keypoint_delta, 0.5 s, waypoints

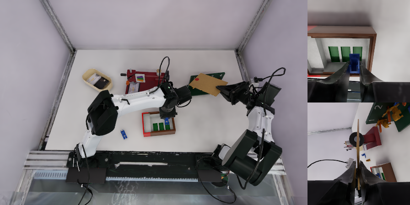R 301 664 435, -50 31 81, 23 95 -22, 3. L 52 785 353, -2 95 30, 99 -1 11, 14. Camera 874, -1 88 48, 100 1 0

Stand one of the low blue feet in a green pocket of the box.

R500500500501505499499496501 L508540487483500499512500502
